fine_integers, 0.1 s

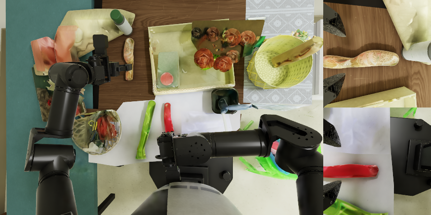R 185 68 110, 0 2 -100, -12 99 2, 72. L 519 321 89, 33 -2 -94, -6 -100 0, 76. Camera 303 -6 934, 2 15 -99, 0 -99 -15
18474,6816,10992,-1949,31308,268,7169,51936,32147,8939,30865,-904,5247,7574

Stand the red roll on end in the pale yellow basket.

17953,7408,10451,-1939,31316,275,7152,51934,32138,8940,30856,-900,5255,7614
